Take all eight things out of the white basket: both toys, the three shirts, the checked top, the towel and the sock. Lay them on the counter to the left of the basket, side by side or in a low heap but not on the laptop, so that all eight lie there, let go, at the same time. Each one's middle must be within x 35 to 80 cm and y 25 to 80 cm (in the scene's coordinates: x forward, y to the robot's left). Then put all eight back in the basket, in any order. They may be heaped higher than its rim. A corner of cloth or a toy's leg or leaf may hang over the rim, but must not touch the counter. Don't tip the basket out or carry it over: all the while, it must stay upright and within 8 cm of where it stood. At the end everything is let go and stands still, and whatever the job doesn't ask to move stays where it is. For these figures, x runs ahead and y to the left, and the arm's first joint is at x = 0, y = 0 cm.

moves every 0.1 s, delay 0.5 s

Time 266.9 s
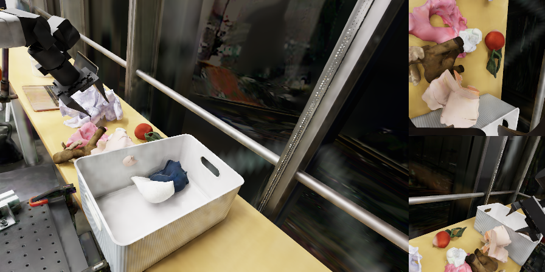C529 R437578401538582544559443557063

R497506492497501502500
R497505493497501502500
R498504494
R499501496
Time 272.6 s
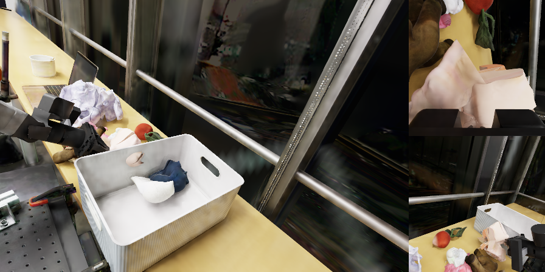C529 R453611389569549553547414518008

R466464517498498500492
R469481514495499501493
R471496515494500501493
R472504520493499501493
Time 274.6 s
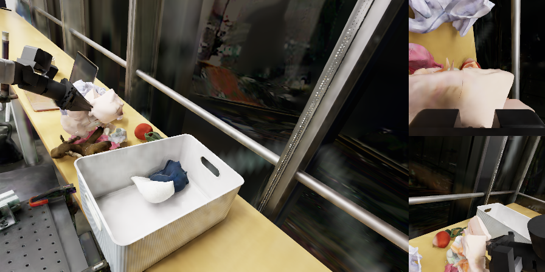C529 R423593425559549564543414526008

R494515500
R494514499
R494513498
R494513498497501500493
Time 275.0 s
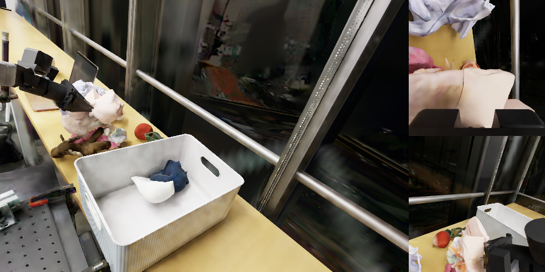C529 R423594426560548565543413524008

R494513497497501500493
R494513497497501500493
R494512497497500500493
R496511497497500500493
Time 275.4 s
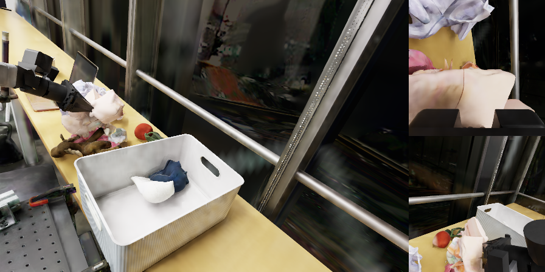C529 R423595427560547565543413523008

R497511497497500500493
R498510497497500501493
R499509497497500501493
R499507498497499501493
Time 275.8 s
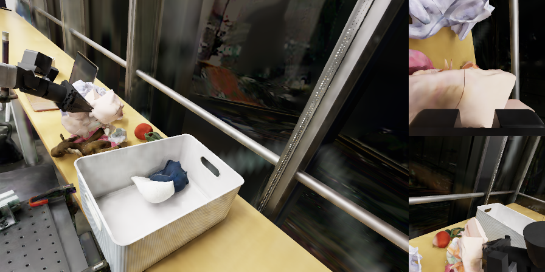C529 R422595427560546565543413523008

R499507498497499500493
R499506498497499500493
R499505499
R499503499
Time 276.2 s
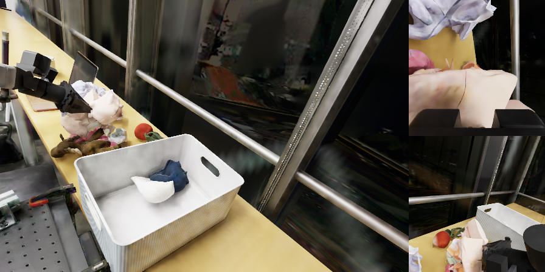C529 R422596427561546564543413522008

R499502500
hold
hold
R499497501
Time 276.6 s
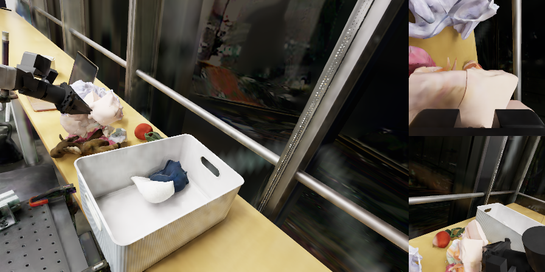C529 R422597426561547564543413523008

R499496502
R499496502
R499496502
R500496501
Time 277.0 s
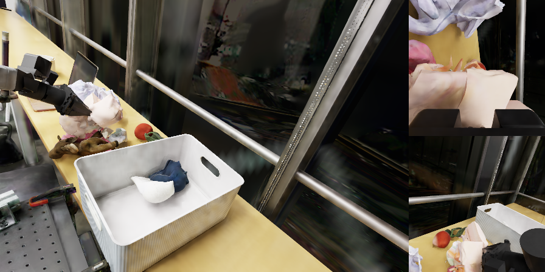C529 R422599426561549563543413525008

R498506500
R496516499
R497515499
R497511499
R498505501501499500539
R499504501501499500539
R499504500500500500534
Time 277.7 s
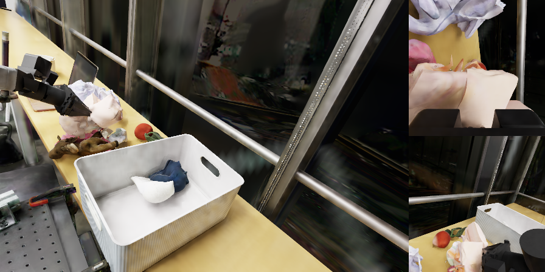C529 R421599426561549563543413525008

R502499500502501500512
R505496500
R506495500503502499500
R505495500
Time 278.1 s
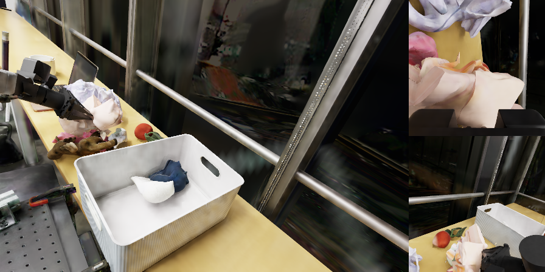C529 R420602425560549563543414526024

R505496500
R498487490
R491478479
R490463467502503503500
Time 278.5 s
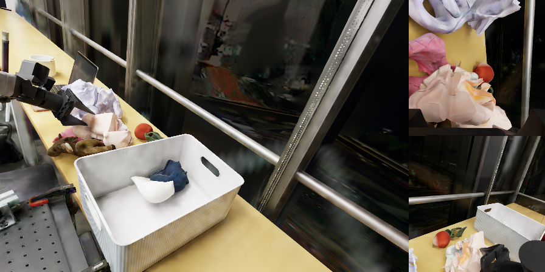C529 R419604426558550564543414527047

R489441462507505507500
R497429466514507514505
R506433470516508518505
R512450472514508522507
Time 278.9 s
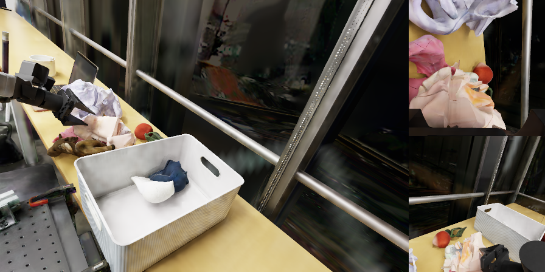C529 R419605425559550564543414527047

R517466473510508524500
R518474475509509525505
R514473477510510525500
R510470479512511525500
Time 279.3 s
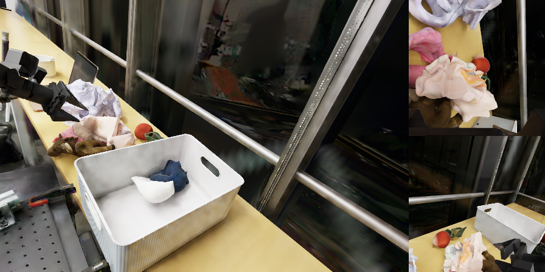C529 R417590415557550566552416518052

R508469479514511525500
R508470479514512524500
R509473478513513523500
R510475480513514523505
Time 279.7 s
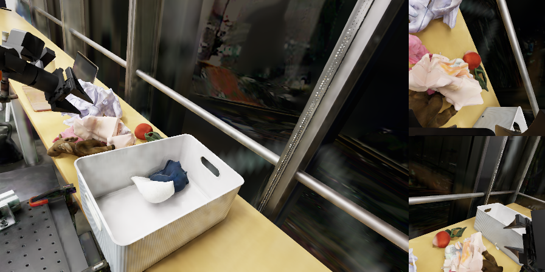C529 R424585409554555564567426507056

R509476481513515523505
R509477480513516522500
R508477480513516522500
R508478481513516521500
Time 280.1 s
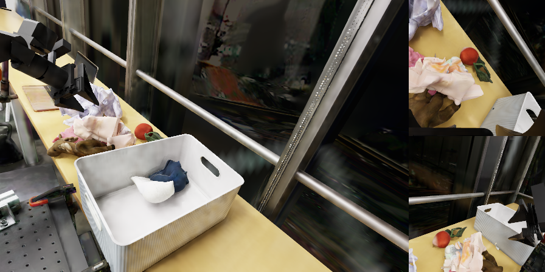C529 R430581404549560563581443491057

R508479481513517521500
R508478482513517520500
R508479482513517520500
R508480483513518520505
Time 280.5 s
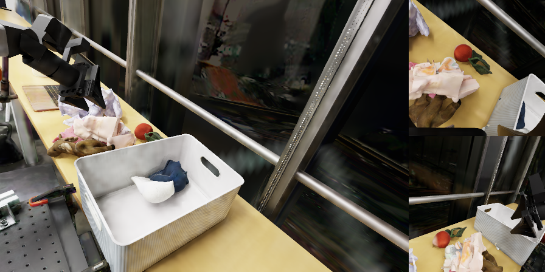C529 R436579399547564561588464470062

R508482483513518520505
R508483483512519520500
R508484484512518519500
R508485485512519519500
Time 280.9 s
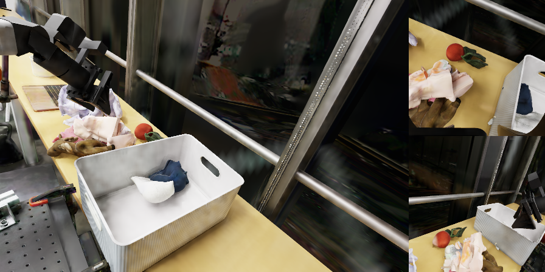C529 R441578395546567559587482454062

R508487486512519519500
R508488486511519519500
R509489487511519519500
R510491487511520519500
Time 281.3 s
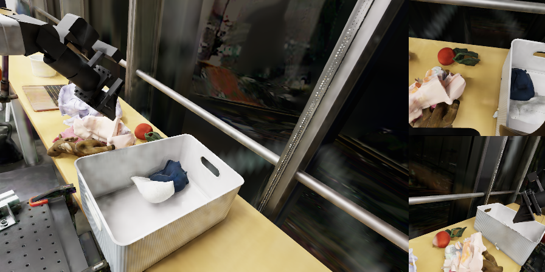C529 R447577390545569556576503435067

R510495488511520519500
R510499488510520519504
R510500489510520519500
R511503489509520519500
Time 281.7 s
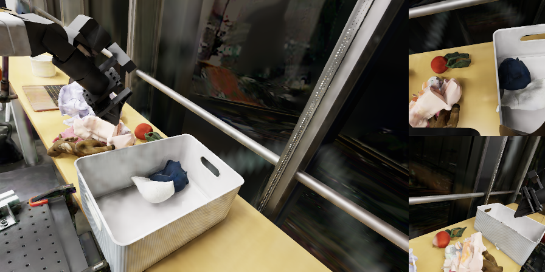C529 R452576386545571555562519424067

R511505489509520519500
R512507489509521519500
R512508489509521518500
R512513489509521518500
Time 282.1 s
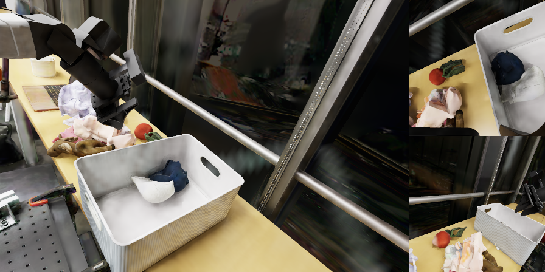C529 R458575382545572553539538416071

R513519490509522519500
R515524491509522518500
R519525494510523516500
R519528496510521514500
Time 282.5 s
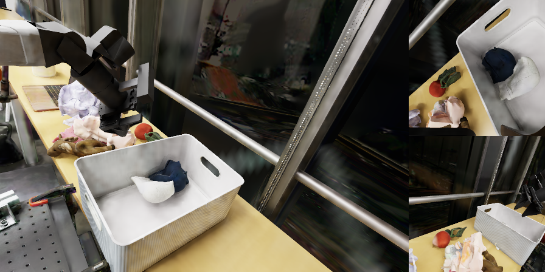C529 R463576379544574550518548414071

R519528499510518511500
R517525501509515509500
R514516503508512506500
R512510504507510504500
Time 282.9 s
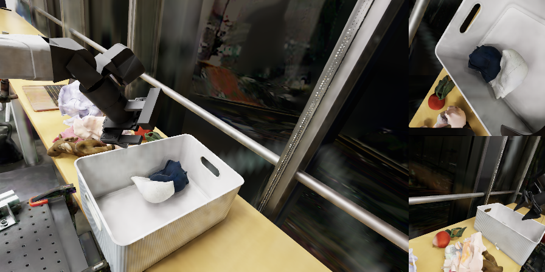C529 R468583375542578546491554416071

R510507504507508503500
R509507503506507503500
R508509501504506503500
R507509500504506503500
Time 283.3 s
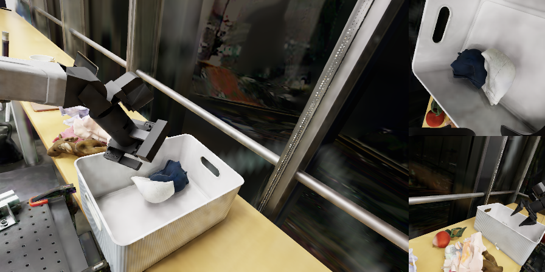C529 R473595372541581542468556423071

R506508500503505503500
R506508499503505503500
R507507500503505503500
R505506499503504502500
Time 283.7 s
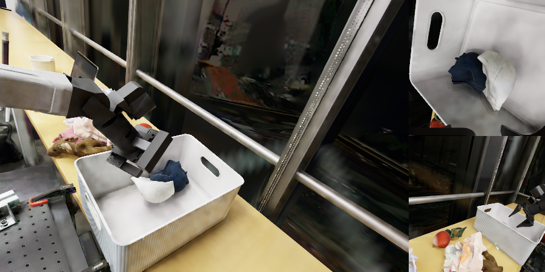C529 R475597373542580543463559428071

R503504499502503502500
R502502500502502502500
R502499500
hold
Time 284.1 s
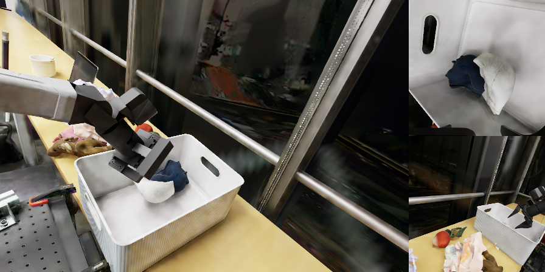C529 R476600373543580543459559430071

hold
hold
hold
hold
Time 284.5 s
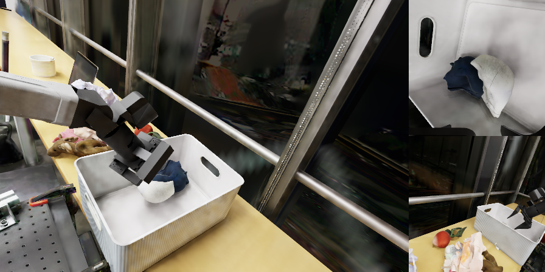C529 R477601373543580543458559431071

hold
hold
hold
R500513501
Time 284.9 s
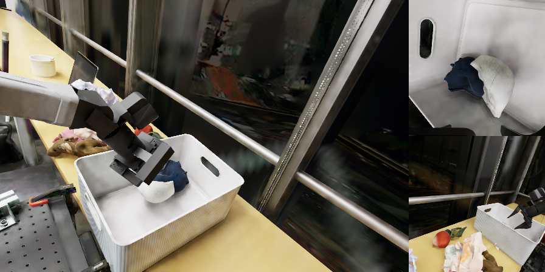C529 R477601373542580543457560433071

R501526501
R500541501
R500550501
R501537502
R505529505
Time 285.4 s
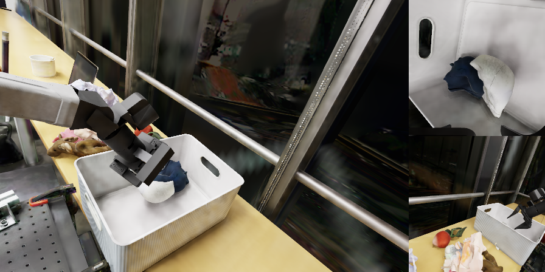C529 R477601373542579544456560433071

R508520508502500496500
R509519509502500496500
R505515506
R504516505
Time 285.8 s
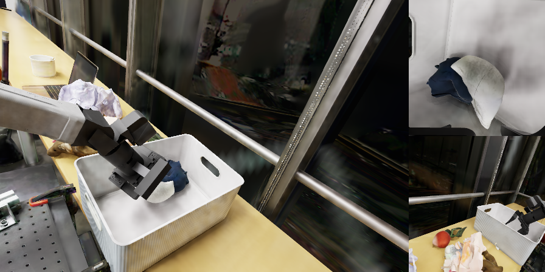C529 R476616372540582541454557431071

R504513505
R505513506
R504512505
R504509505
